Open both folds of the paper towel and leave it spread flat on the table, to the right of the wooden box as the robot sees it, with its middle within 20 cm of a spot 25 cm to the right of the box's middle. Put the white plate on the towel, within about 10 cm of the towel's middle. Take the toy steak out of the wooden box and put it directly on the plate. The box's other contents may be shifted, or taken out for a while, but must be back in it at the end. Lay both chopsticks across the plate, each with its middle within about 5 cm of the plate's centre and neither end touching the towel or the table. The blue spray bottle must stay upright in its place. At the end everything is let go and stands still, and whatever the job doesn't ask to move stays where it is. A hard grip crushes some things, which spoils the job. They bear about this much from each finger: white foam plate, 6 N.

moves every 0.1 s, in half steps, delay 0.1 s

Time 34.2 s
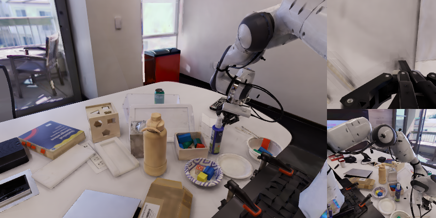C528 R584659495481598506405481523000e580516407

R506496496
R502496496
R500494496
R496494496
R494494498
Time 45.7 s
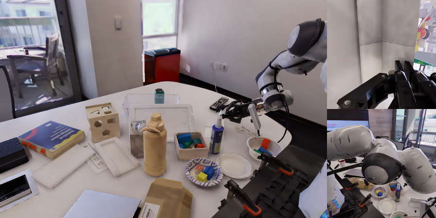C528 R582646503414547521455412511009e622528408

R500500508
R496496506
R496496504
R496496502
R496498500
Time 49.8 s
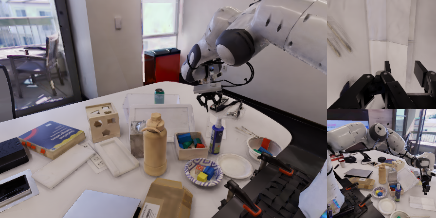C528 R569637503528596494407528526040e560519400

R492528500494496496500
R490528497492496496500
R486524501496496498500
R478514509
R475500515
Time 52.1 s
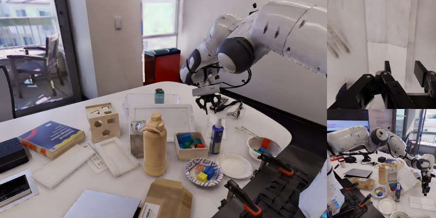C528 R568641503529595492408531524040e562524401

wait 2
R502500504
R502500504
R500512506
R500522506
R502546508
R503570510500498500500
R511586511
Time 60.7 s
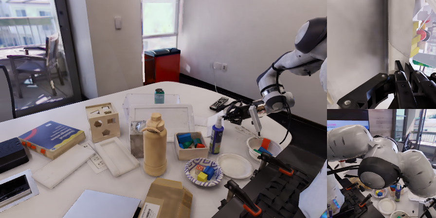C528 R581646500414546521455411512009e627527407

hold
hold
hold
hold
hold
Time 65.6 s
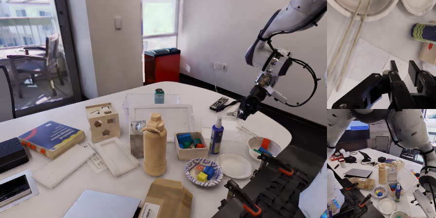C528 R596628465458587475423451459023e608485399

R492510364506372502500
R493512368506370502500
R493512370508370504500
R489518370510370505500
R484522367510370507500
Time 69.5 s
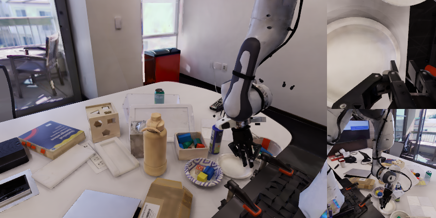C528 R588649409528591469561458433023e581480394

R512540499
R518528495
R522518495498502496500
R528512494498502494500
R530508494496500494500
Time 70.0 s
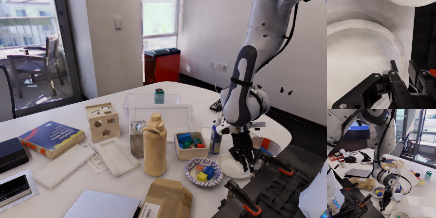C528 R590654408529590467560456433023e580485397

R534506492496500492500
R535506490494498492500
R537504488492498492500
R537502486491496490500
R537502486491496490500
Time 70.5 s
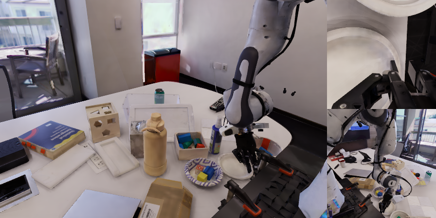C528 R594655407530589465558454433023e581486397

R535502488491496490500
R530502490492496492500
R526502493494496492500
R522502497496496494500
R520502499496496494500
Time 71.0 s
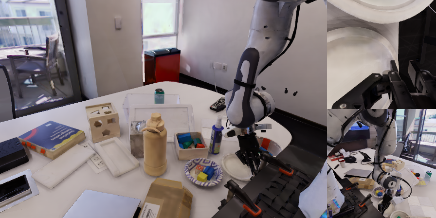C528 R597655405532587462557451435023e581487398

R518502499496496494500
R516502499496496494500
R516502499496496494500
R516502501496496494500
R514502501
R508504504
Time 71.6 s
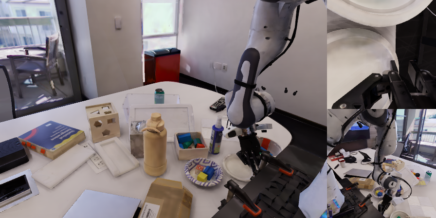C528 R598655405533586461557449436023e581487398

R504502502
hold
hold
hold
hold
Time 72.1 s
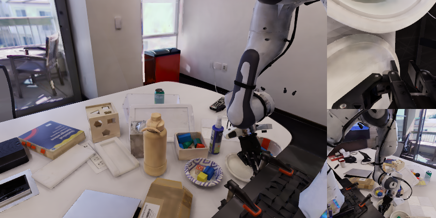C528 R599655405534585461557448437023e581488398

hold
hold
hold
hold
hold
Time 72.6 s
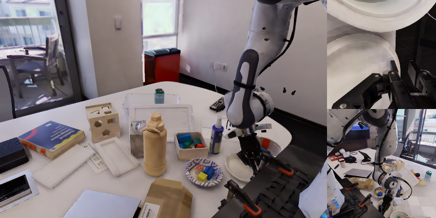C528 R599655405535585461557448437023e581488398

hold
R502498498
R506498500
R510498499
R512500499
R514500499
R512500497
R510500497
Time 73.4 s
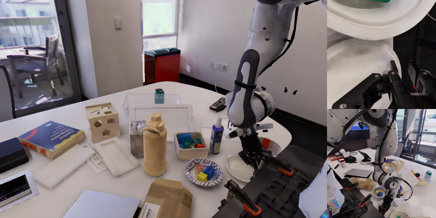C528 R601655405535585461556447436023e581488398

R506500496
R504502496
R502500496
R502498496
R500492498
R500486498500502504500
R496472506504510506500
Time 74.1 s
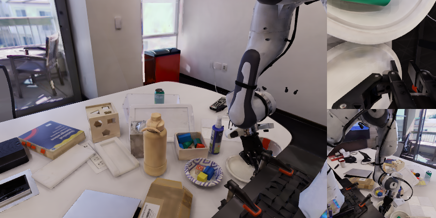C528 R602655405535585461556447436023e582487398

R493460512508518508500
R487446525513534511500
R480436533515548513500
R468436544511558511500
R461436550506564508500
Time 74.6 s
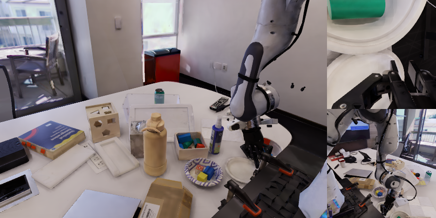C528 R601650410527588461548452426023e586483397

R449448559494564502500
R440462569484562497500
R432484580472556494500
R429504586462552494500
R434526582458546494500
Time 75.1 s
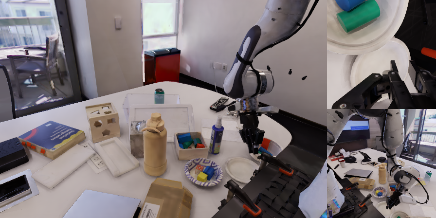C528 R594639420512584448520446418023e592481396

R440546577456540494500
R453554561464530496500
R463552550472524498500
R472542534482518499500
R477528523490514501500
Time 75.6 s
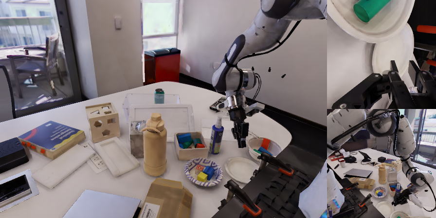C528 R587642430505570429504429430023e592498405

R479516515494510502500
R481510511498510502500
R480506507498510502500
R482506505498510502500
R486508503498508502500
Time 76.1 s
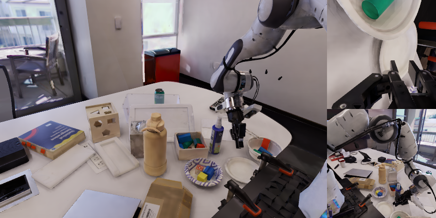C528 R586644433503568427502427432023e592504407

R492508502
R498506500
hold
hold
hold
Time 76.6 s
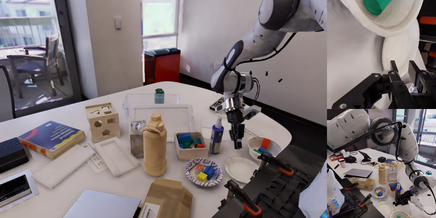C528 R585645433500568426501426432023e593506408

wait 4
R502504498
R504512498
R506528498500496498500
R508544496
R508556498
R510562497
R510556499504494500500
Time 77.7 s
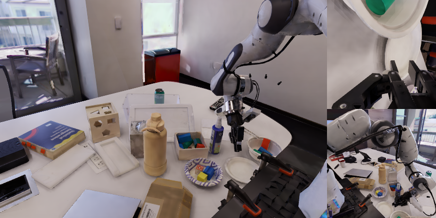C528 R585650431500566425501425434023e593509409

R510548499504494500500
R510534495506494500500
R510524491506494500500
R509518485506494500500
R509514477504494500500
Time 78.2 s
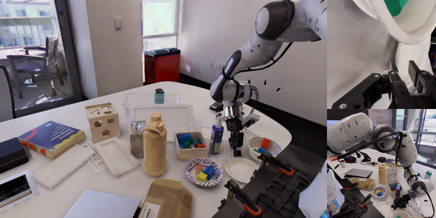C528 R585654430500566425501425434023e593513410

R508510469504494500500
R508508465504494500500
R508504463506494500500
R508498463506494500500
R508496465506494500500
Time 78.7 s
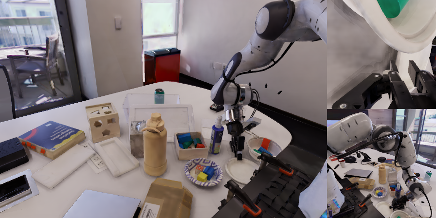C528 R585656426501566425500425434023e593513409

R508496465506494500500
R506496472506494500500
R507496476506494500500
R507496480506494500500
R507496484506494502500
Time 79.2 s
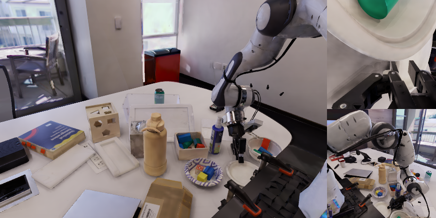C528 R585656422501566425500425434023e593510409

R507496488506496502500
R508496492504496502500
R506496494504496502500
R506496494504496502500
R506496494504496502500
R506496494504496502500
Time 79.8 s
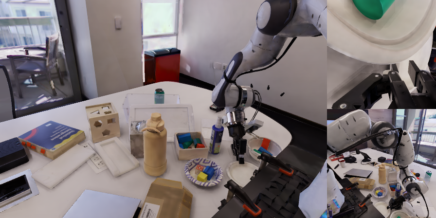C528 R585656420501566425500425434023e593509409

R506496496504496502500
R506496498
R504496500
R504498502
R504500502
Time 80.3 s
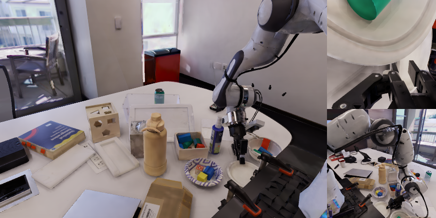C528 R586656420501568427502427432023e593507408

R504502502
R502504502
hold
hold
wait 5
R500502502500500500489
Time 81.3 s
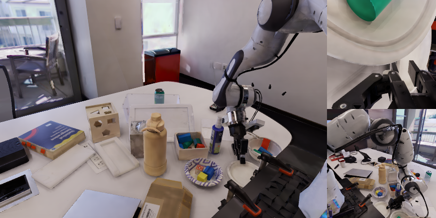C528 R586655420502568427502427432023e593507408

R500502502500500500489
R500502502500500500491
hold
hold
hold
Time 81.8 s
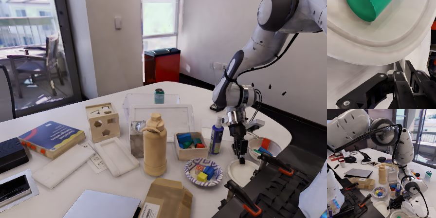C528 R586656420502568427502427432011e593507408

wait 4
R500500498
R500498498
R500492494
R500488492
R499480488496500498500
R499474484
R499466484492500498500
R499460482488500499500
R501452488482500499500
R500450494480500499500
R500452502482500499500
R500458506484500499500
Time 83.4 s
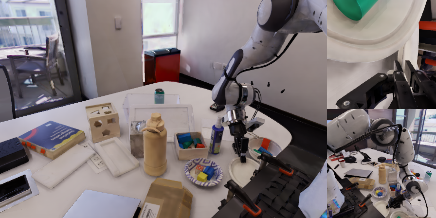C528 R586651418503563422503422437011e593507408

R500464508488502499500
R502468508490502499500
R502472506492502498500
R502472506492502498500
R500476502494502498500
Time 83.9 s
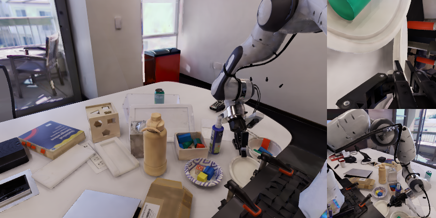C528 R586646420503559419502419441011e593507408

R500480502
R500484498
R500484496
R500486496
R500486496
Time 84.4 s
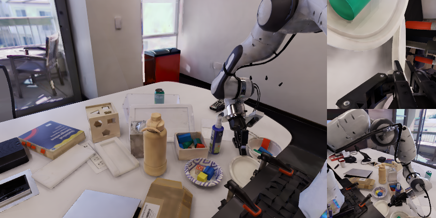C528 R586645421503558419502419442011e593507408

R500488498
R500490498
R500494500
R500496500
hold
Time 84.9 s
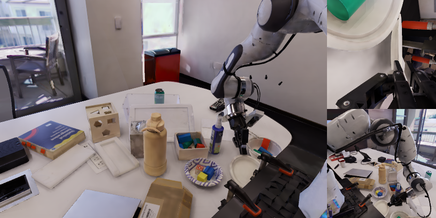C528 R586644421503557418502418443011e593507408

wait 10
R500500496
R500502496
R500504494502500500500
R500508492
R499512490504500502500
R497518488506500502500
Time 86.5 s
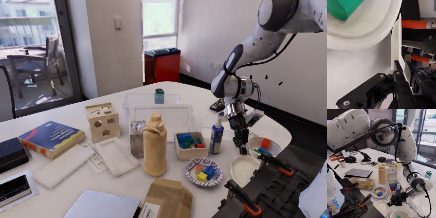C528 R586643420503557418501418443011e593507408

R497524490508498502500
R497528490508498502500
R500530492508498502500
R500530494508498502500
R502532496508498500500
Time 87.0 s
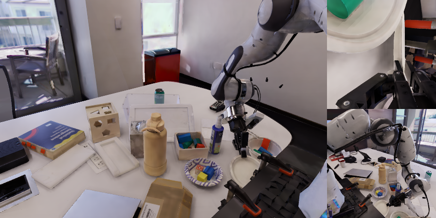C528 R586646419503558419502419442011e593507408

R502534496508498500500
R500534496506498500500
R500534496
R500534496
R500534498
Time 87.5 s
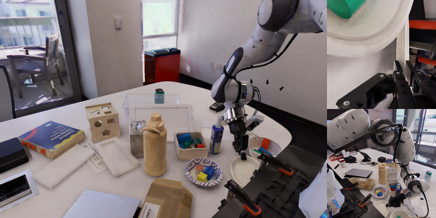C528 R586649418503560420502420440011e593507408

R502532498
R502530500
R500528502
R500526502
R500524504
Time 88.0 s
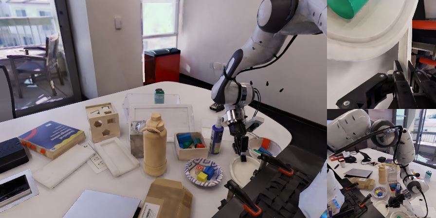C528 R586650417503560420502420440011e593508408

R500524504
R500524504
R500520502
R500514502
R500508500
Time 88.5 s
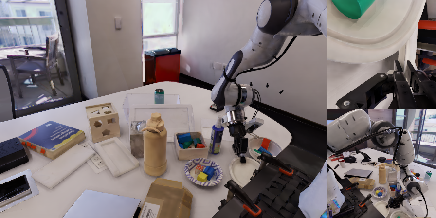C528 R586652417503561421502421439011e593509409

hold
hold
R504500500
R504498500
R504498500
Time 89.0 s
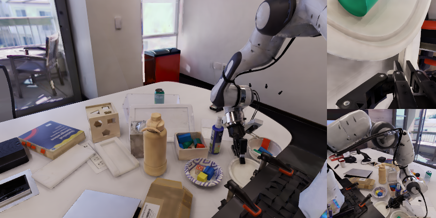C528 R585653417503561421502421439011e592510409

R502496500
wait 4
R500496498
R500496498
R500494498
R500492496
R500490494
R500488492
R500486492
R499484490
R499482488
R499482488
R499482486
R499482486
R499484486
R499484486
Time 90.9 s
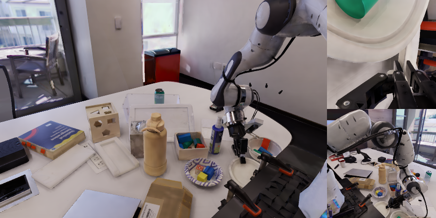C528 R586653417504561421502421439011e592509409

R499486486
R501486488
R501488488
R499492488
R499496488
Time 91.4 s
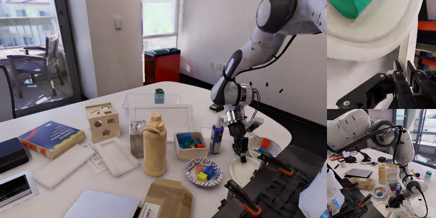C528 R586651417504561421502421439011e592508408

R498502496
R496504506
R496506508
R496506508
R496506508
R496506508
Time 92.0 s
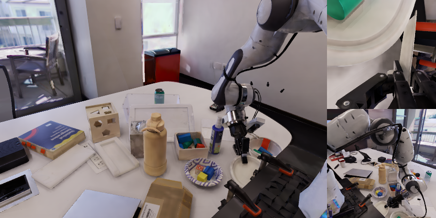C528 R586650415504560420502420440012e592506408

R498504506
R498504506
R498504504
R500502504
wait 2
R500500504
R500496504
R500494504
R500490506
R500486506
R500480506
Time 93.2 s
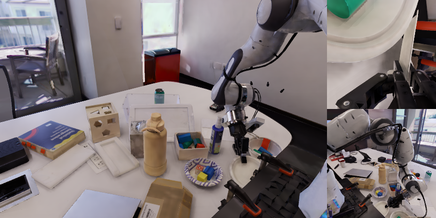C528 R586651416503561421502421439012e592506408

R500476506
R500472508
R503468510
R503466510494502500500
R505464512492504500500
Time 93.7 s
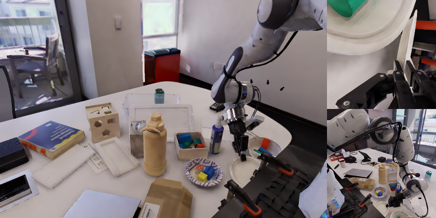C528 R586649418503562422502422438012e592505408

R505468514492504500500
R507472516492504500500
R507476512492504500500
R506480508492504500500
R504486504492504500500
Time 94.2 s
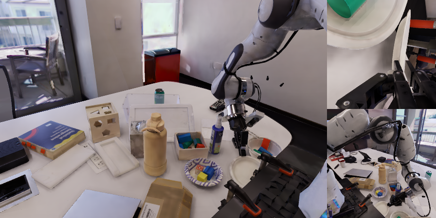C528 R586645421502561421502420439012e593505408

R504490502494502500500
R504494500494502500500
R504494498
R504496498
R504496498
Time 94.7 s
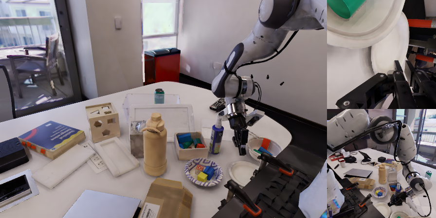C528 R586644421502560420502420440012e593505408

R504498500
hold
hold
hold
hold
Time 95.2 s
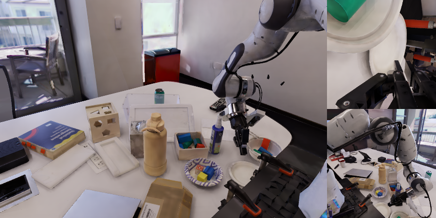C528 R587644421501558419501419442012e594506408

hold
hold
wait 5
R500500504504498500512
R501502510508496500512
R501514518516494499510
